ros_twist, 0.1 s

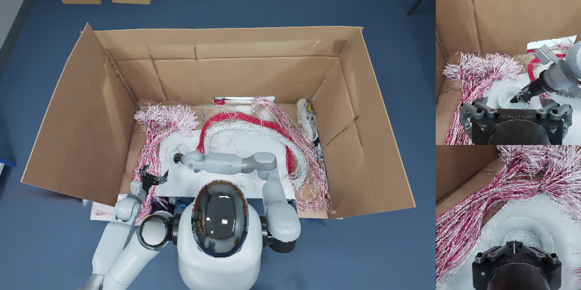R 433 284 40, 36 49 -79, 64 -75 -18, 4. L 305 319 229, 79 -22 -56, -28 -96 -1, 101. Camera -17 3 1393, 36 1 -93, 3 -100 0

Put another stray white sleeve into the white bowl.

right_twist: {linear: {x: 0.003, y: -0.002, z: 0.000}, angular: {x: 0.00, y: 0.00, z: 0.00}}
right_gripper: {position: 0.003}
left_twist: {linear: {x: 0.000, y: 0.000, z: 0.000}, angular: {x: 0.00, y: 0.00, z: 0.00}}
left_gripper: {position: 0.101}
